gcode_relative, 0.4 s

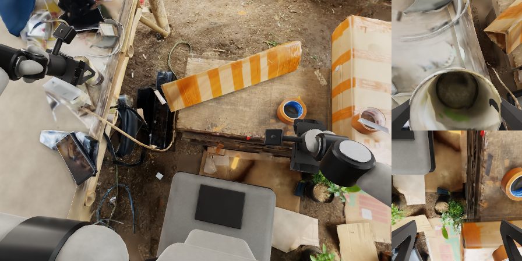R 305 -179 293, 1 -1 -100, 100 1 1, 89. L 430 496 352, 41 -10 -91, -26 -97 -1, 64. Camera 162 28 919, 23 14 -96, 19 -98 -10

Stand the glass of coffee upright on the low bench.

T2 G91 G1 X1.0 Y-30.3 Z41.5 A0.0 B0.3 C-4.8 S22.6
